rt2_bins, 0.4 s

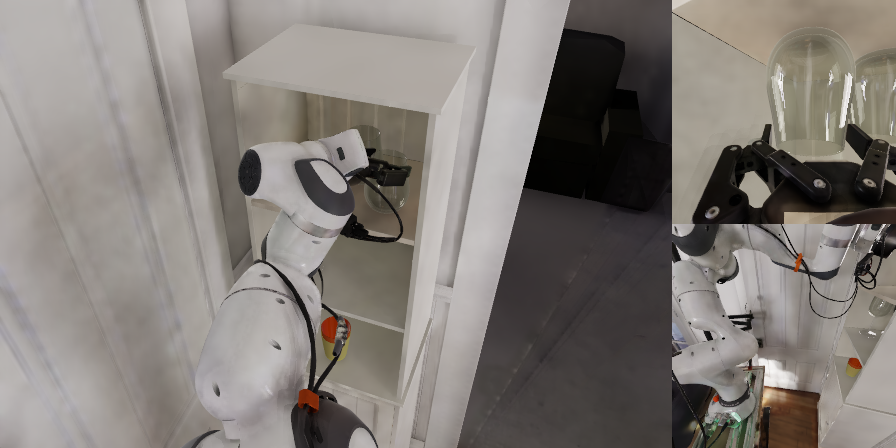R 641 32 597, 69 -64 -34, 68 73 0, 88. Camera -246 73 1124, 79 6 -61, 8 -100 0

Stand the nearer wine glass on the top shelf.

0 127 127 128 128 128 128 0
